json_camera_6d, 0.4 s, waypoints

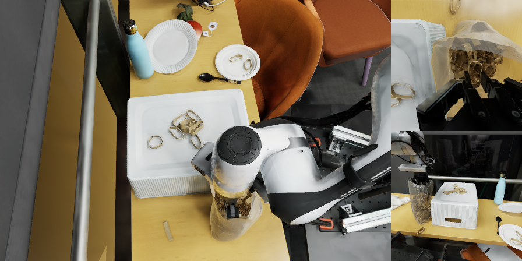R 81 175 813, 3 44 90, 11 89 -44, 25. Camera 985, -1 -44 -90
{"arm": {"position": [0.081, 0.175, 0.813], "rotation": [0.994, -0.112, 0.019, 0.109, 0.889, -0.445], "gripper": 0.025}}

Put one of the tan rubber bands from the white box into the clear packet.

{"arm": {"position": [0.084, 0.176, 0.814], "rotation": [0.996, -0.088, 0.027, 0.091, 0.890, -0.446], "gripper": 0.040}}
